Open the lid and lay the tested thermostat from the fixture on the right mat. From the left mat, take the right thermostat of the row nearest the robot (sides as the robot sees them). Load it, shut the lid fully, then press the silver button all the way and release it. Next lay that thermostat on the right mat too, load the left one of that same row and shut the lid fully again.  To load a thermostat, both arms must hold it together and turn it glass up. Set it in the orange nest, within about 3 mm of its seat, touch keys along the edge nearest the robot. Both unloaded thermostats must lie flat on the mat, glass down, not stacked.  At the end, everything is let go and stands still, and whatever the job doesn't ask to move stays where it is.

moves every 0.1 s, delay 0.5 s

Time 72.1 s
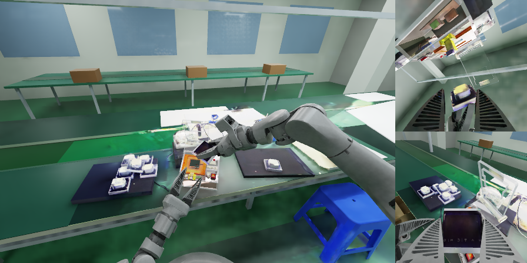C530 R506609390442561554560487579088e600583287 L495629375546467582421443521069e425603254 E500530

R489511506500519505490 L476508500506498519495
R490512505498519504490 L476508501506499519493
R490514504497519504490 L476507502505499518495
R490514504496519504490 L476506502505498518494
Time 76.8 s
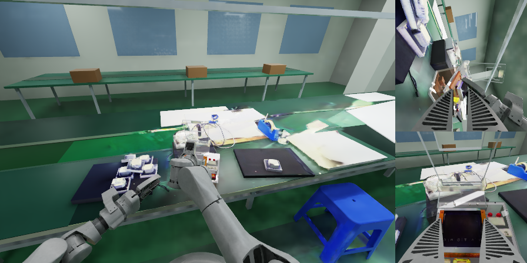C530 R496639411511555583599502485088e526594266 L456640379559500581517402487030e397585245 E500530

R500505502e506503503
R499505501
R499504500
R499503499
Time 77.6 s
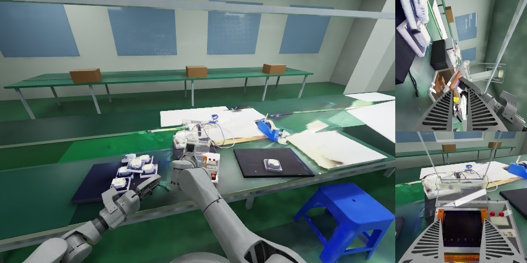C530 R496642413511555583599503485088e528594268 L456640379559500581517402487030e397585245 E500530

R499503498
R499503498
R498503498
R499503498500499500518
R499503498500499500518
R498503498500500500513
R496503497
R497503497
R499502498
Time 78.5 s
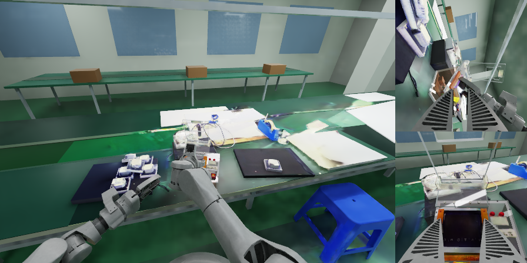C530 R497642413511554583599502485090e528594268 L456640379559500581517402487030e397585245 E500530

R499502498
R499492487500499500496
R498482476
R499484478
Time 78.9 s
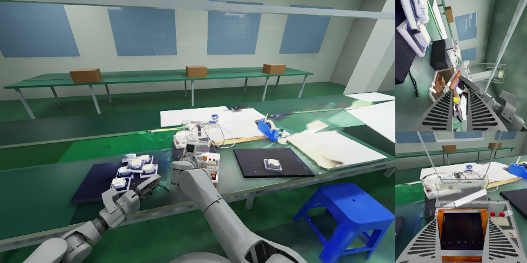C530 R496642413511554583599503486104e528595268 L456640379559500581517402487030e397585245 E500530

R502480485502496500477
R505472489504493500477
R508468490505492499492e513511484
R506478493503495499500e506506487
R509479493503496500475
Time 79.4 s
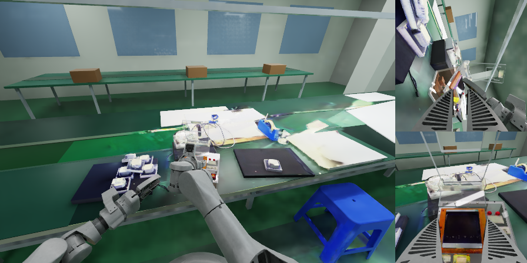C530 R496638407510554584599503486100e529597263 L456640379559500581517402487030e397585245 E500530

R510471493504493500475
R511467493505492499490
R510477496504495499500
R510477495503495499476e509504496
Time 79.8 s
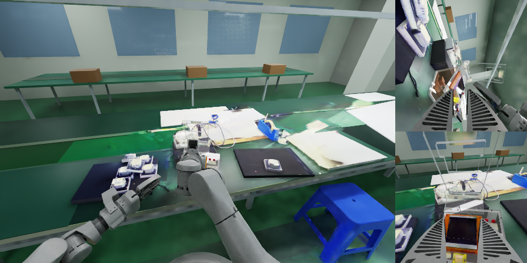C530 R497626403503549587600503495076e534600258 L456640379559500581517402487030e397585245 E500530

R510471493504493500475e511504497
R512465493505493500490
R510477495504496499500
R508476500503496499486
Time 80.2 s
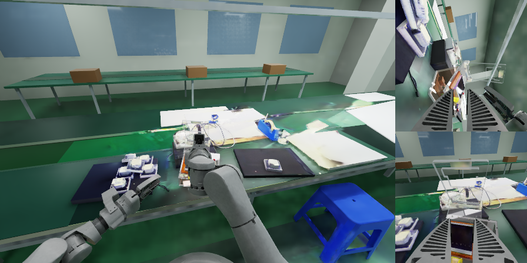C530 R499615400495544590600503504049e540603256 L456640379559500581517402487030e397585245 E500530

R509470503503494499486
R511460507505494499494e519499522
R508472505504496500500
R510476516503498499491
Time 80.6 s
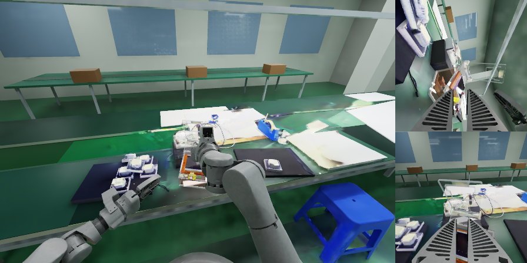C530 R502603398487539591599502514023e545605256 L456640379559500581517402487030e397585245 E500530

R508476524502499499491
R508472530
R504480521501499500500
R504480522e506489528
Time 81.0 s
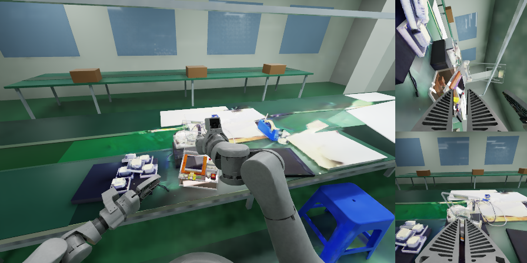C530 R504593398479535591598501522009e549605261 L456640379559500581517402487030e397585245 E500530

R506480528e506486533
R512475535
R508481524
R504496521
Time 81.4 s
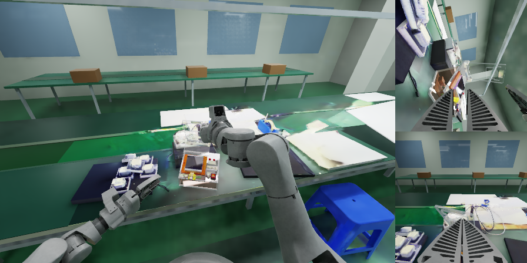C530 R507585406478533592597500523000e550602271 L456640379559500581517402487030e397585245 E500530

R504509524
R504515505e516504498
R501517483499500499500e513510485
R499519477
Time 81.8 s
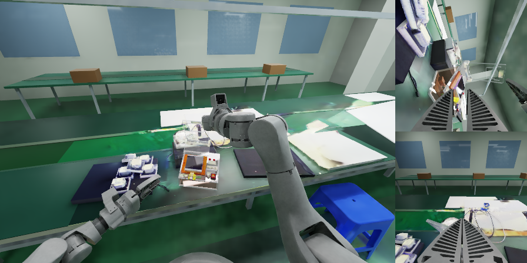C530 R509579416478533592597500523000e552597281 L456640379559500581517402487030e397585245 E500530

R498521475497500499500
R497523471495501499500
R494524469494500499500
R494515481496499499500e502504492
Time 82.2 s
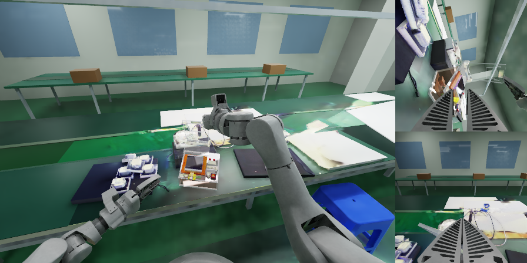C530 R509582420478533592597500524000e555597283 L456640379559500581517402487030e397585245 E500530

R496518484496499499500e505503494
R500523483495501498500
R497529478494500498500
R495519485496499499500
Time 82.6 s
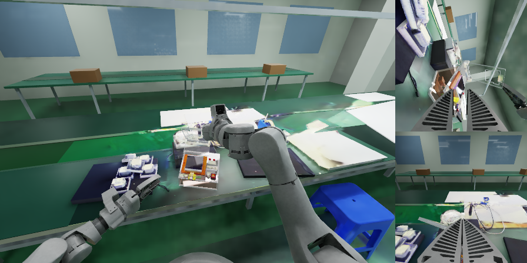C530 R509590410479538590597500523000e555601276 L456640379559500581517402487030e397585245 E500530

R498521488496500499500
R497528487495500499500
R497536485494500499500
R500523491496500499500
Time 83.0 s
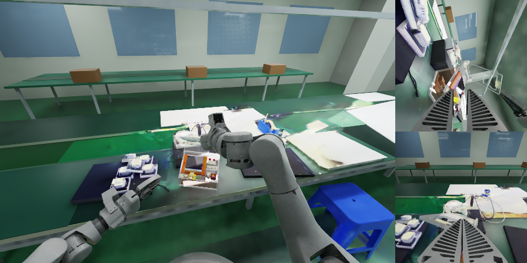C530 R507599402479544587597500523000e554603271 L456640379559500581517402487030e397585245 E500530

R502524495496500499500 L504501501
R501532497495501498500 L507503503
R500537496494500498500 L509504504
R500536499494500498500 L513505506500500501500
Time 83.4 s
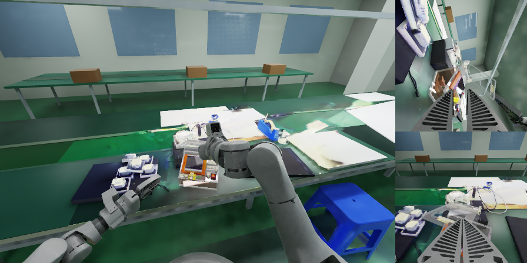C530 R505609397479550584597500524000e553604267 L456640379559500581517402487030e397586245 E500530

R501536502494500498500 L517506507
R501523503496500499500 L512503505
R502516507497501499500 L513504506
R502519509497501499500 L519508508
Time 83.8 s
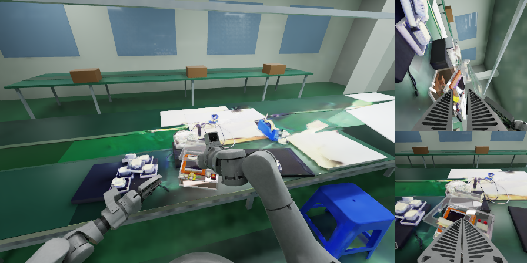C530 R505620394480556580597500524000e554605264 L457641379559500581517402487030e397586246 E500530

R502520510497500499500e508497511 L523508510
R503519510497500499500e509497512 L523507511
R514510504 L521506511
R518503497 L518505509
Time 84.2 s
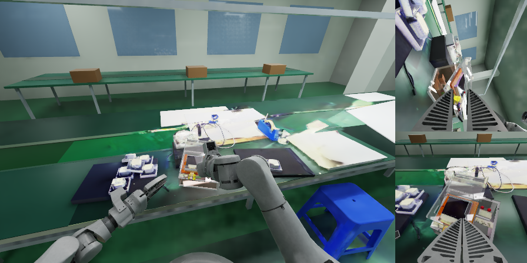C530 R505634394481563575597500524000e554605265 L463643381559500581518402487030e400589248 E500530

R519501494 L515504507
R513507497 L512504506
R507510501 L509503505
R506510504 L507502504
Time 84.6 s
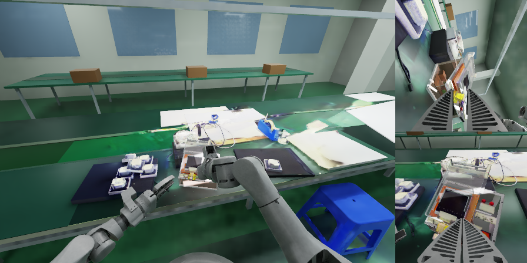C530 R506642396482567572597500523000e556604268 L472647385559500581518402487030e405592251 E500530

R505508503e511499504 L507502503
R504506502e511499504 L506502502
R505503505 L505501502
R504502505 L504502501
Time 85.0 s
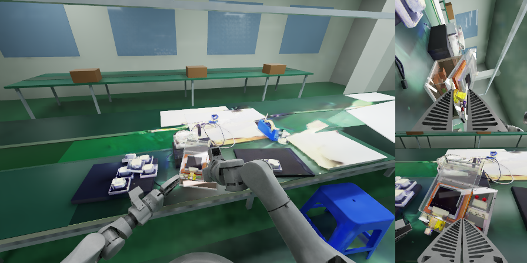C530 R511644395482567572597500523000e561605266 L477649387559500581518402487030e408594254 E500530

R502502504 L504502501
R502502504 L505502502
R502500504 L504501501
R502498503
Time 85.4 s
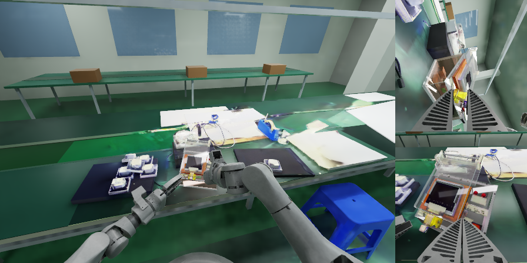C530 R513648395482567572597500523000e564605266 L479649388559500581518402487030e410595255 E500530

R501497503
R501497503
R500497503
R500497503
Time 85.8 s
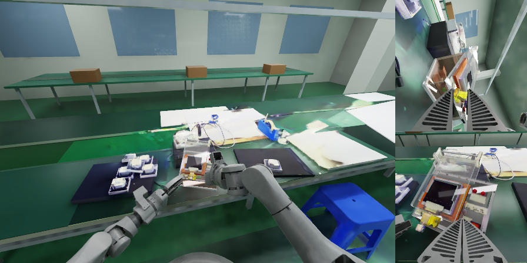C530 R513650396482567572597501523000e566605266 L481650389559500581518402487030e411596256 E500530

R500498502
hold
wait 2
R500502501
R499504502
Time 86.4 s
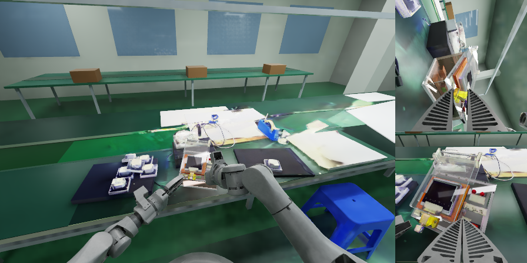C530 R514649396483567572597500523000e566605266 L481650389559500581518402487030e411596256 E500530

R500503501
hold
R501501501
R500502501
hold
R500501500
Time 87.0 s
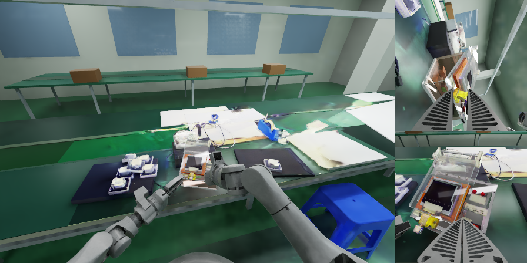C530 R513650397482567572597500523000e566605266 L481650389559500581518402487030e411596256 E500530

R500502501e504498505
R501502501e505498505
R503501501
R500500500
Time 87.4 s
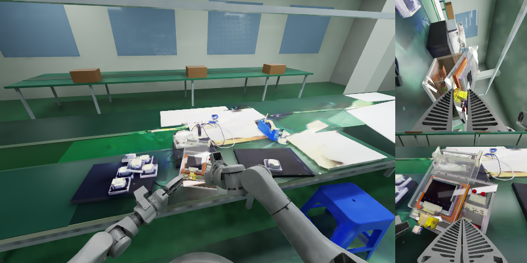C530 R513651397483567572597500523000e566605266 L481650389559500581518402487030e411596256 E500530

hold
hold
hold
R502494492
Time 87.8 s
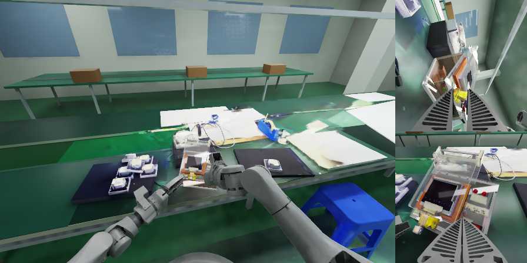C530 R513651397482567572597500524000e567605267 L481650389559500581518402487030e411596256 E500530

R504487485
R506480475
R508476469
R504486478
R500499490
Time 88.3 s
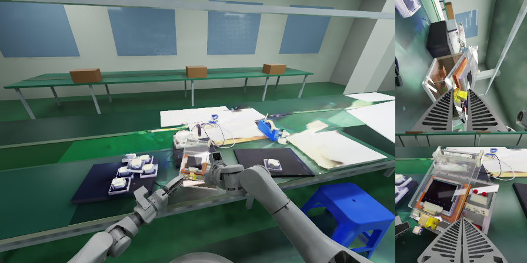C530 R513650397482566573597500523000e567605266 L481650389559500581518402487030e411596256 E500530

R501502497
R501501498
R501501498
R502502498
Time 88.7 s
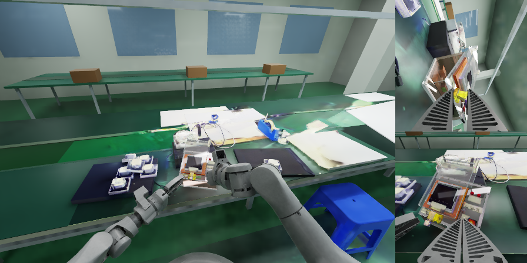C530 R515642389483566573597500523000e567606262 L481650389559500581518402487030e411596256 E500530

R501501499
hold
hold
hold
R502499499500499503514 L501494511
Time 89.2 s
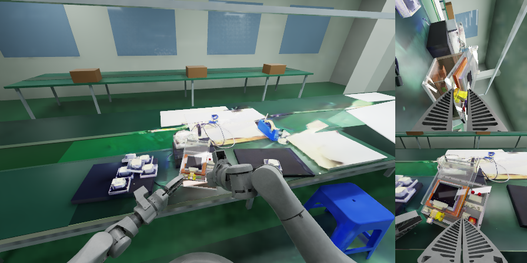C530 R515642388483566573597500523000e567606261 L481650389559500581518402487030e411596256 E500530

R503497498501499506506 L502489522
R505496498501499508506 L502486524
R505497496501498510500 L502488520
R507496497501498510506 L502489516
R508497496501499510506 L502488514
R507496496501499511508 L501482504
R506497495501498511506e522497484 L500475495501499499500
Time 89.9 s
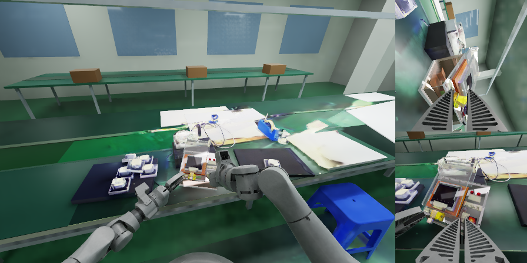C530 R516641387478565573597506524006e570607259 L481649393559501581519403487030e411596259 E500530

R507497496501498510508 L499467490502498498500
R508498496501499510506 L499465489501498498500
R505500497500499506500 L499477492
R504501497500499505506 L500476494501499499500
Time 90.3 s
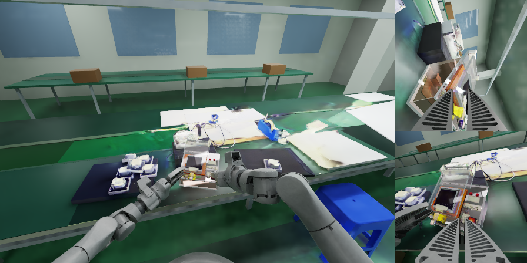C530 R518639386467560573594520527010e578606254 L482645399559501581519403487030e411595262 E500530

R504498498500499507506 L499468497501498498500
R506499498500500507500 L499463496501498498500
R505499498501499507506 L500464498501498498500
R505499498501499507506 L501463501502498498500
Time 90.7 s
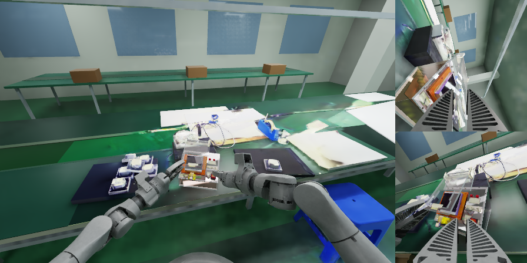C530 R520637385457553573590533530018e585605248 L482633397557499582518402487030e408594254 E500530

R506499498500499507500 L501462503502498498500
R505498498500499507506 L502461508501497498500
R506498498501499507506 L502461512501497498500
R505498498501499507500 L502461513502498498500
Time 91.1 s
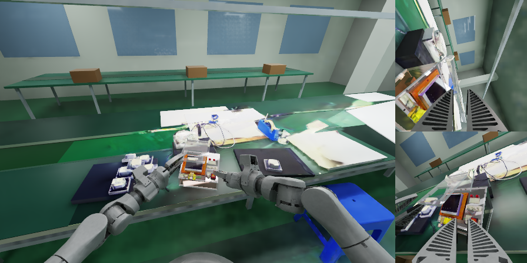C530 R522635384451548572586541531023e588605245 L482622396555498584516402486030e406594249 E500530

R506499498500500507506 L503461517503498498500
R506498498500500508506 L503462521502498498500
R505498498500499508500 L503463522502498497500
R506498498501499508506 L504465524503498497500
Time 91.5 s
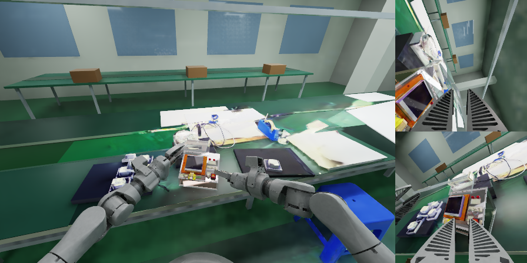C530 R524634383445542572581549533030e590604242 L482608398552496586515402486030e406594247 E500530

R508496498501499509506 L505467527502498498500
R506499498500500506500 L503478519
R506499499501499507506 L502482514502499498500
R506495498501498510505 L502486515
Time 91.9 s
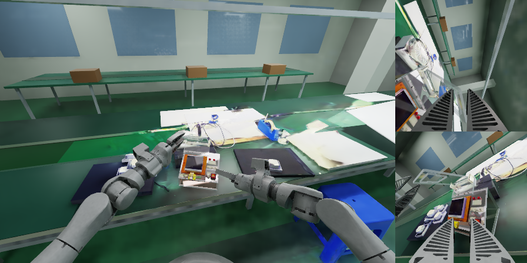C530 R525633382440536571574557534035e591603240 L483596405549494587514402486030e407594252 E500530

R510496499501499510508 L496493497501499502500
R509496498501499510506 L489502477500499506500
R506499499500500506500 L491506479500499505500
R506498499501500507506 L501514489499499510509
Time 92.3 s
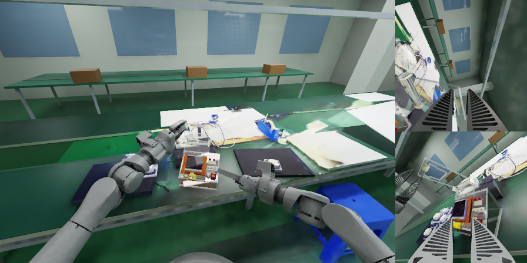C530 R527631381435528570567565536041e592603238 L485587413547492588513402484030e410595258 E500530

R507494498501499510506 L505517494499498517509
R510496499501499511508 L507517493499498519512
R509494500501499511506 L507516493499497519508
R508493501501499511508 L508517493499497519511
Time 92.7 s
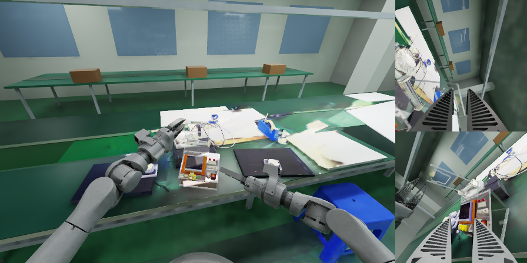C530 R529629380430518569557573538048e592603238 L483585411546493589517403484030e409594257 E500530

R507493500502499510506 L508515494500498519508
R507493500502499510508 L507513495500498520511
R505493499501499511507 L507513496500498520508
R505494499501499511508 L508513496500499519512
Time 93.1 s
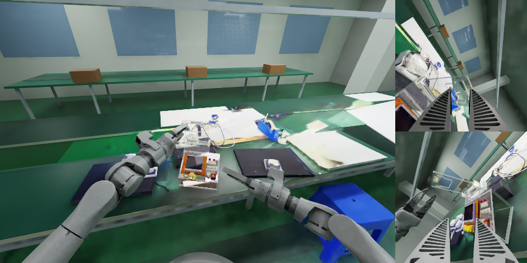C530 R532628378427508568545580540055e591603239 L485593408543505590539409487042e406593256 E500530

R505494499502498511506 L508514496499499519509
R506493499502498511508 L507516496499499520513
R506493500501499511506 L507516497499500520510
R505494499501498510508 L506518499498502519513
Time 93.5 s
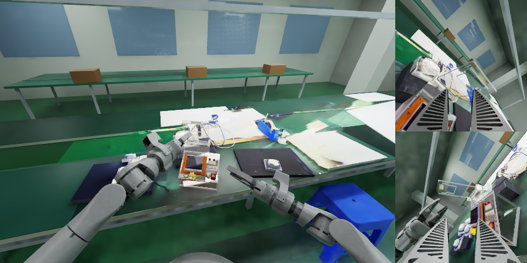C530 R535625377426496567532585542064e590604242 L487602405535519592565424491054e406592258 E500530

R504495499501498510506 L506519500497503519509
R504494500501499509506 L503523501496503520513
R502495499501499508505 L503524502495504519510
R501496499501498506505 L502521503495504517514
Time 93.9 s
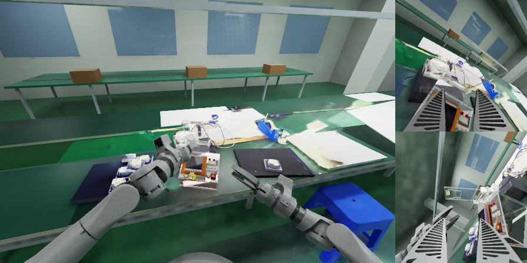C530 R538623376426482565517588544073e588604246 L490611403527530592584446494069e407591264 E500530

R501497500501498505500 L502517504496504514510
R500497501501499504500 L502514504497503511506
R498498500 L500506503499502506500e509504504
R497499500 L500505502499501505510e510506501
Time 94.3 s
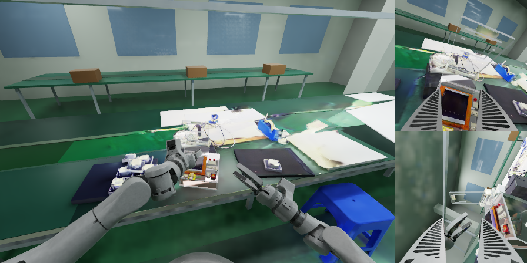C530 R541621375428472563505589545080e586605250 L493622402520542588595470493084e409589272 E500530

R498499499 L503511498497502506510
R498499499500499501500 L503511499497502506505
R498499499 L501505502499501504500
R498499500 L501505501499501504500e509506499
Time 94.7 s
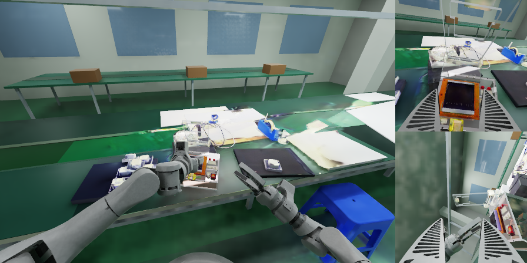C530 R542620375429467562498589546083e585605254 L493629403516550585599487489095e412588279 E500530

R498498500 L500504501499501504500e510507498
R499498500501499501500 L503507497498502503500
L501507498498501503500
R500500500500500501500 L500505500
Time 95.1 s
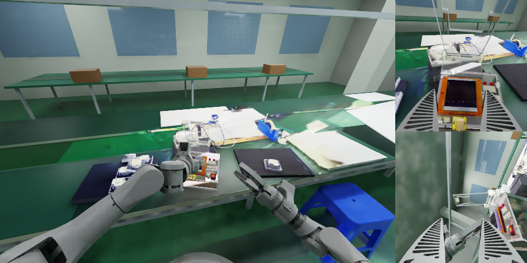C530 R542620375430466562497589545083e584605254 L494633403513554583599495488104e415589280 E500530

Le507505497
Re504499498 Le506505497
Re505499498 L502502498
R503500501
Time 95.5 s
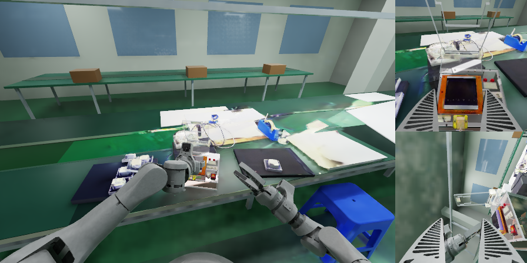C530 R542619375429465562496589546083e584605255 L494635403512556582599500486104e418590280 E500530

hold
hold
hold
hold
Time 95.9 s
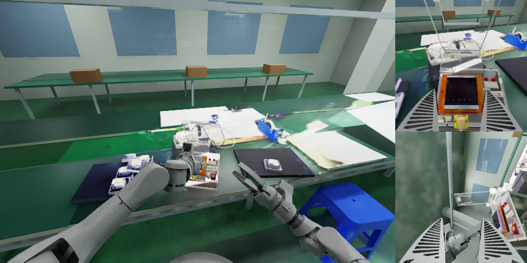C530 R541620374429465561495589546083e585605255 L494636403511556582599501486104e419591280 E500530

hold
L502506507
L503510512
L502507515
L502504513
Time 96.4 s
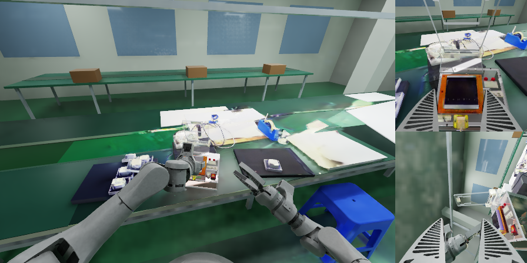C530 R542619375430464562495589546083e585604255 L494636403511556582599501486104e420591280 E500530

L502502511e510504502
L502501509e511505500
L504504504
L502504504
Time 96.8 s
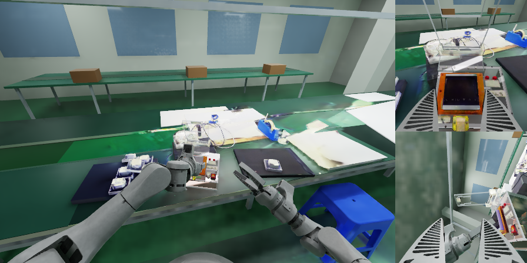C530 R542619375430464562495589546083e585604255 L495640405511557581599500486104e421591282 E500530

L501502506
L501500506
L502499506
L502499505e507503500
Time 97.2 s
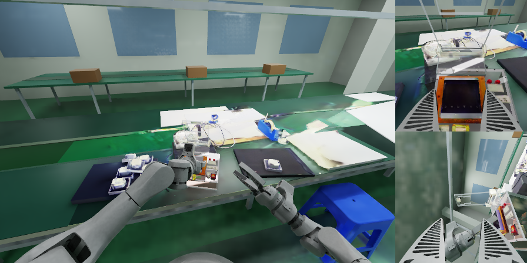C530 R542619375430464561495589546083e585604255 L495641409511557582599500486104e423592283 E500530

L501497503e506503499
hold
hold
hold
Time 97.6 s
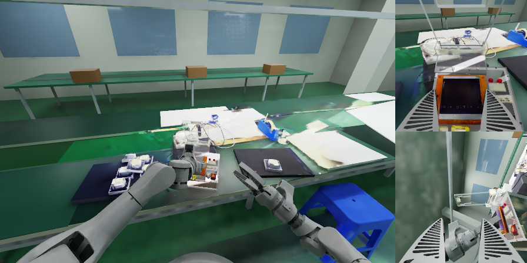C530 R542619375430464561495589546083e585604255 L496643411511557581599500486104e424592283 E500530

hold
hold
hold
L500499501500500500494
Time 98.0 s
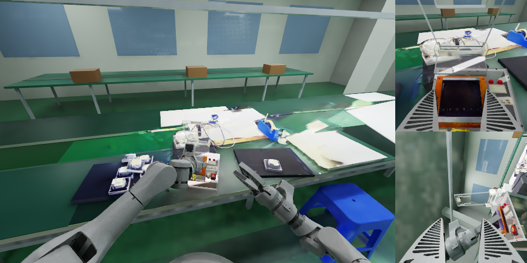C530 R542619375430464561495589546083e585604255 L496643411511557581599501486104e426593283 E500530

L500500500500500500494
L500500500500500500488
L500500501500500500488
L500500500500500500488
L500500500500500500488
L500500500500500500494
L500500500500500500494
